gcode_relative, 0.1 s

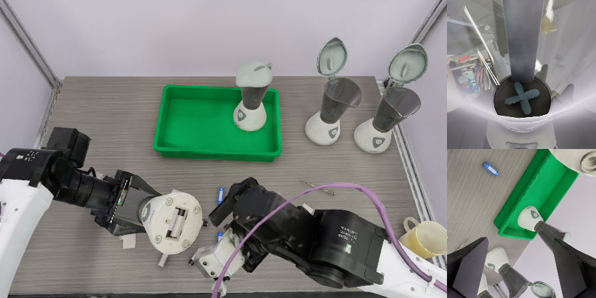R 207 -36 275, 43 49 -76, 56 52 65, 72. L 203 140 253, -2 -74 -67, 89 -32 32, 61. Camera -3 7 850, 50 -1 -86, -1 -100 1

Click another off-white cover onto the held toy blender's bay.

T1 G91 G1 X6.2 Y-8.3 Z-7.4 A-0.4 B1.9 C-3.6 S73.4
T2 G91 G1 X0.0 Y0.0 Z0.0 A0.0 B0.0 C0.0 S21.4
